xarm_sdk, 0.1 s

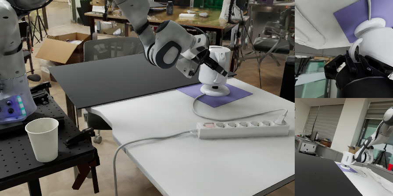R 801 -223 103, 75 -26 -60, 33 94 1, 27. Camera -125 -1071 525, 49 77 -41, 84 -54 0
arm.set_servo_cartesian([800.5, -223.3, 102.6, 179.3, 53.0, 160.0])
arm.set_gripper_position(262)

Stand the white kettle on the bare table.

arm.set_servo_cartesian([820.2, -242.9, 128.8, 177.8, 55.4, 169.7])
arm.set_gripper_position(2)
